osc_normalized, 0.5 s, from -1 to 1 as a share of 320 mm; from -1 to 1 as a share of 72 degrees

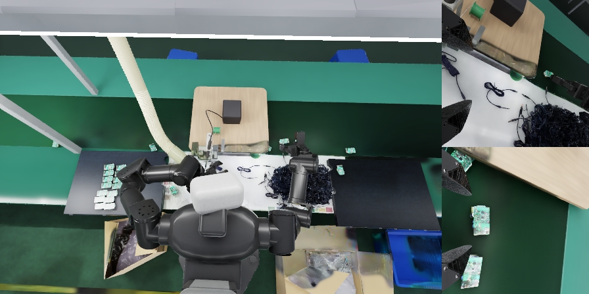R 560 -417 56, 65 11 -75, 17 -98 0, 76. L 311 -30 238, 51 -47 -72, -85 -41 -34, 75. Camera -40 -34 1407, 38 3 -92, 4 -100 -1

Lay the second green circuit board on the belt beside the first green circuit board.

done
